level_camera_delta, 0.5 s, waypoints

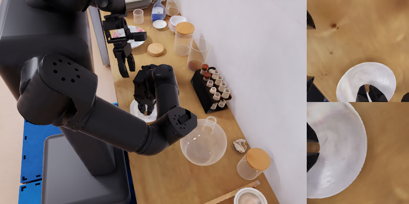R -32 888 572, 0 100 -1, 93 0 -38, 15. L -112 820 737, 21 89 -40, -29 -34 -90, 68. Camera 935, 0 82 58, 100 0 0

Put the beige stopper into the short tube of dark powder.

R503458507501500500494 L500500500500500500499
